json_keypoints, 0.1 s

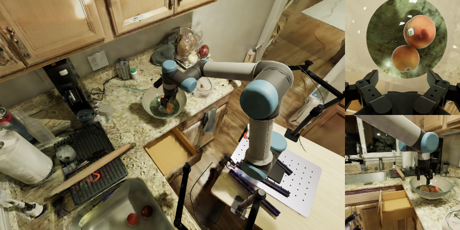R 602 76 116, 1 -1 -100, 2 -100 1, 85. Camera 131 668 1017, 36 -47 -81, -80 -60 0
{"arm": {"points": [600.4, 77.9, 236.2, 600.9, 128.7, 115.5, 602.5, 23.9, 116.9]}}

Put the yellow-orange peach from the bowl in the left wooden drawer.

{"arm": {"points": [612.0, 66.1, 227.6, 613.2, 118.9, 107.8, 611.0, 14.2, 107.4]}}
